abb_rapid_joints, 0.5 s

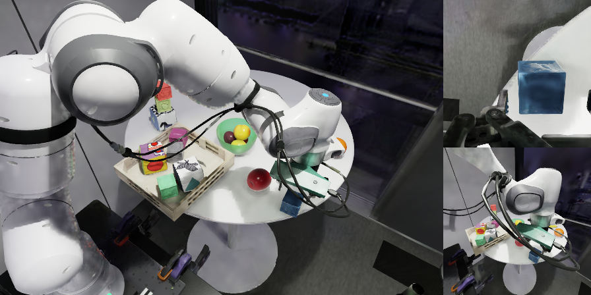R joints -22 18 -9 -120 5 138 -39, 501 -299 85, -1 1 -100, -11 99 1, 79. Camera -33 -419 773, 58 41 -70, 58 -81 0
MoveAbsJ [-22.3,18.5,-8.8,-119.9,4.7,138.0,-39.4], vmax, fine, tool0;
g_MoveTo 79.1;

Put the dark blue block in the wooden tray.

MoveAbsJ [-23.1,19.6,-8.1,-118.8,4.6,138.4,-39.5], vmax, fine, tool0;
g_MoveTo 79.5;
